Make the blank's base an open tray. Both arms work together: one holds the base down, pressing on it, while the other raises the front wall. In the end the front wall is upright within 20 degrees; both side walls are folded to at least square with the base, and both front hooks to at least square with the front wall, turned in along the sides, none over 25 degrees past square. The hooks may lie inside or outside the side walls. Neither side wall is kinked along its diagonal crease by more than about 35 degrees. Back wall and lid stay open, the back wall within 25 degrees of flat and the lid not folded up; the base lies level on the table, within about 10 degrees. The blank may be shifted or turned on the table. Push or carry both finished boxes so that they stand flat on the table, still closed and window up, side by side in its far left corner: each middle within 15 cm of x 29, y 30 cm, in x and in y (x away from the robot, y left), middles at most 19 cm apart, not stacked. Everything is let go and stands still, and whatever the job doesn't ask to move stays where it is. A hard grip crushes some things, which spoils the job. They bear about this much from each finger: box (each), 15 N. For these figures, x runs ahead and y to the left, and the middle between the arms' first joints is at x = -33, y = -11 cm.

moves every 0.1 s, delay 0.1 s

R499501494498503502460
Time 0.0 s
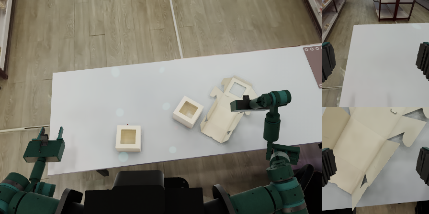C568 R598804370499596528600501501080e619784308 L370802347500537593600498501080e371781206

R498504488497505503460 L501502499
R498504487497505504460 L501503499
R498504487496505504469 L501502500
R498503489497504503480 L501502500
R498503488497505503492 L501502499
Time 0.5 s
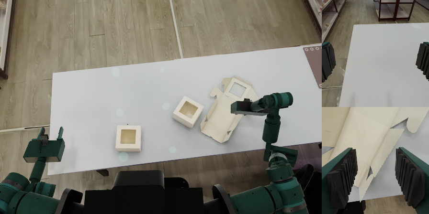C568 R597805365496597524599506492035e617785307 L370802347500537593600498501080e371781206

R498504487496506504500e505502495
R498504487496505504500e507501494
R498504486497504503500
R499504488497504503500
R499504488495504504500
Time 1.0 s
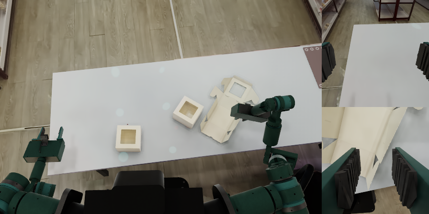C568 R595807358491598519597512481031e617787304 L370802347500537593600498501080e371781206

R498504487494505505500
R498502491496503504500e509499497
R498502491496503504500e512498496
R498503487494504505500
R499503490495503504500
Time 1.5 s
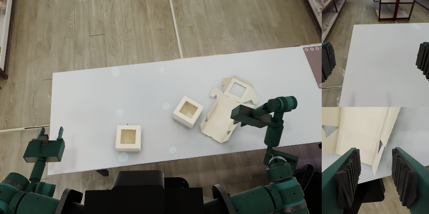C568 R593808353484598511595518473031e618787303 L370802347500537593600498501080e371781206

R500503491496503503500
R498504488495505504500e508501493
R498503491497504503500e512499493
R500503490497503503500
R499503487495504504500
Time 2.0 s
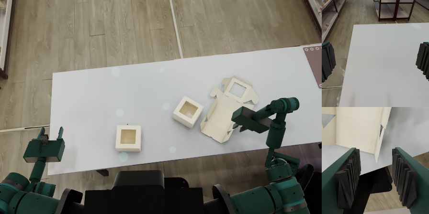C568 R592810347478597504590522464031e619788300 L370802347500537593600498501080e371781206

R498503491496503503500
R498506492497504502500e509501490
R497509492497506502500e511503486
R498511491498506502500
R497511491498506503500
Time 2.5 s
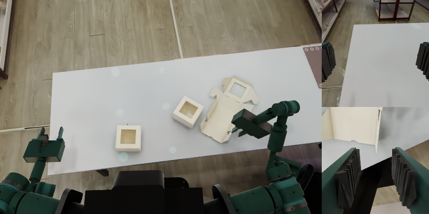C568 R591813341472596500585525453031e621790296 L370802347500537593600498501080e371781206

R498508493498504502500
R498509498500503500500e508501489
R498513500e509501486
R498514500501501499500
R498514501502502499500
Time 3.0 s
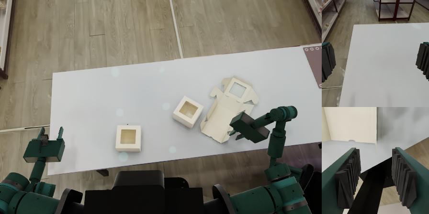C568 R589818340470595501581526447031e621792289 L370802347500537593600498501080e371781206

R498512500
R498512500
R498512501
R499511501
R499510501
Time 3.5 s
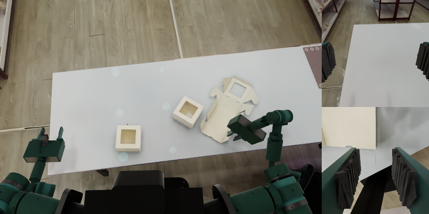C568 R588824340471596503580526446031e620794284 L370802347500537593600498501080e371781206

R499509500
R499509500
R500507500
R500506500
R500506501
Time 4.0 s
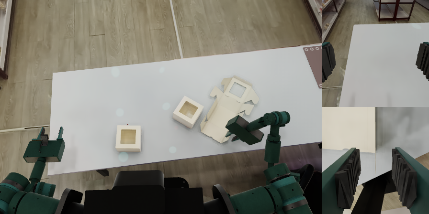C568 R587828341471596503580526446031e619795282 L370802347500537593600498501080e371781206

R500506501e506499496
R500506500e506499495
R500505499
R500505500
R500504500
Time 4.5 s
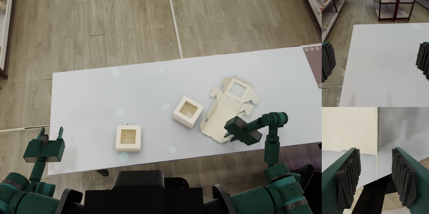C568 R586831341471596503580526446031e620795281 L370802347500537593600498501080e371781206

R501504500
R501504500
R501503500
R500503500
R501503500
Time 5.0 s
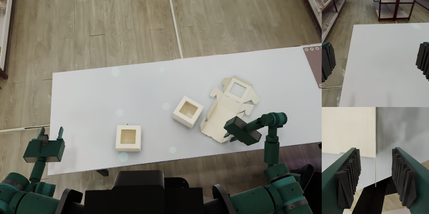C568 R586833341471596503580526446031e620795280 L370802347500537593600498501080e371781206

R501503500
R501503500
R501503500
R500503500
R500503500
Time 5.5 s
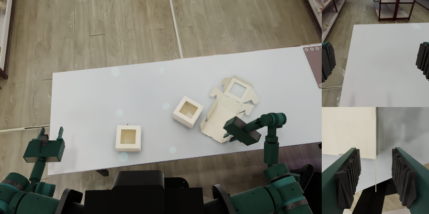C568 R585834342471596503580526446031e620795280 L370802347500537593600498501080e371781206

R501503499e506499497
R501503499e507499496
R501503500
R501502500
hold
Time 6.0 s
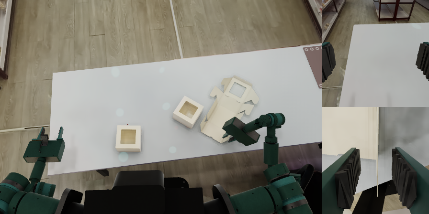C568 R585835341471596503580526446031e620795279 L370802347500537593600498501080e371781206

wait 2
R503501499501500499495
R504501498501500499495
R502501498500500500495
R501501500500500500495
R506500501501498499495
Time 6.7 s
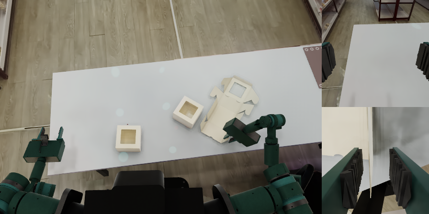C568 R585836341471596504580526446025e621795278 L370802347500537593600498501080e371781206

R512500502501496498495
R514501504502495498495
R514500504502495498495
R514500503502495498495
R514500503502494498495
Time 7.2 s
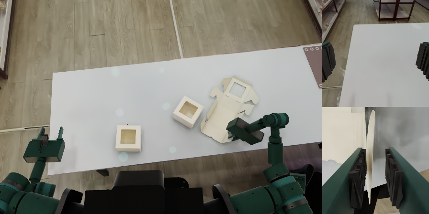C568 R591835342474596505585525453018e626793279 L370802347500537593600498501080e371781206

R509501501501497498495
R509501503500497499495
R512500504500495500495
R513499505500495500495
R513500504500496500495
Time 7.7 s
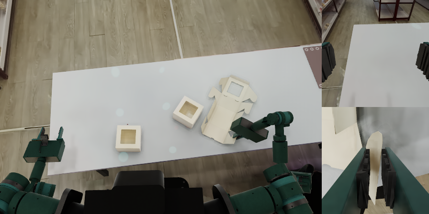C568 R597836344475597504589524461011e630791280 L370802347500537593600498501080e371781206

R514500505500496500495
R514500505500495500495
R512501504500497499495
R512501504500498499495
R514501505499497499508
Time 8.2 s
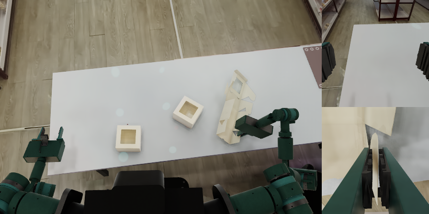C568 R602835347474596502592526471007e635788283 L370802347500537593600498501080e371781206

R516501506499497499500
R516501506500497499500
R514501505500496500508
R514500505500496500500
R512500505500497499500
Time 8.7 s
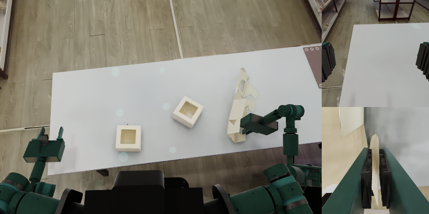C568 R609835349474597499594525478008e639785285 L370802347500537593600498501080e371781206

R511501505500497499500
R513501506500496500500
R514501506500496500500
R514501506500496499500
R513501506500496499500
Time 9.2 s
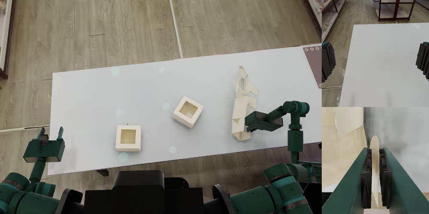C568 R615835352474597498596525485008e642782288 L370802347500537593600498501080e371781206

R513501506500496500500
R511501505500497500500
R507501503500499499520
R502500501500500499520
R501500500500500500512
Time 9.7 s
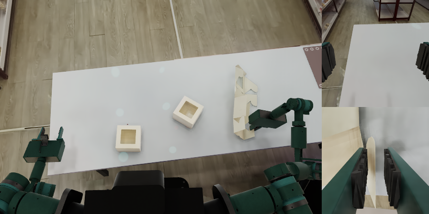C568 R621836355475597496597524491016e645779291 L370802347500537593600498501080e371781206

hold
hold
hold
hold
R505478501
